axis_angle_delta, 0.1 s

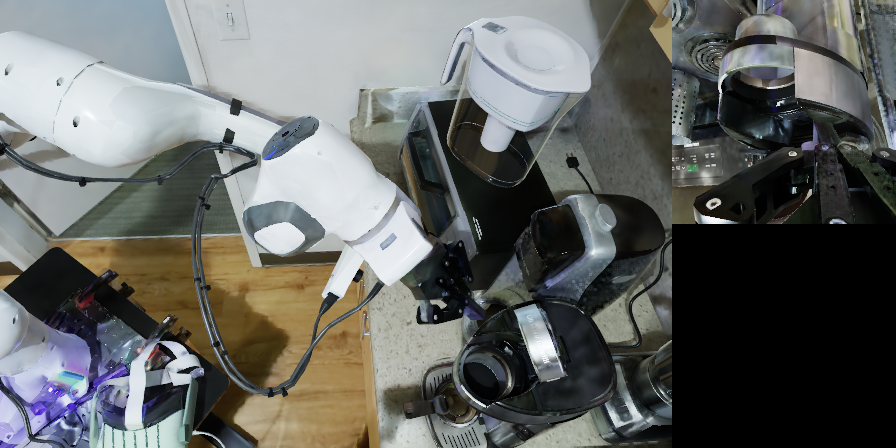R 395 -662 347, 12 -74 -66, 99 16 0, 0. Camera 96 -637 937, 45 29 -84, 55 -84 0

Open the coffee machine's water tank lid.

position: 1.6 1.0 0.1; rotation: 0.96 0.11 0.25 1.9; gripper: 0.0
